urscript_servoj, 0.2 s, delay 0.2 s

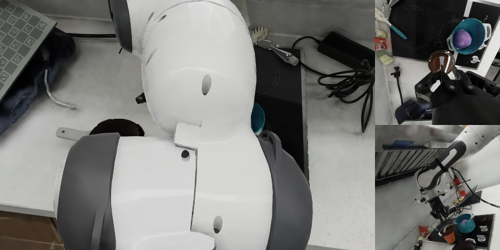R joints -5 42 15 -64 -10 104 -90, 746 60 133, -1 0 -100, -99 -17 1, 33. Camera 77 -34 758, 64 10 -76, 14 -99 -1
servoj([-0.0818, 0.7308, 0.2614, -1.1140, -0.1802, 1.8155, -1.5664])
rq_move(160)

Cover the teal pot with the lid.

servoj([-0.0555, 0.8166, 0.2546, -0.9697, -0.1890, 1.7618, -1.5505])
rq_move(161)
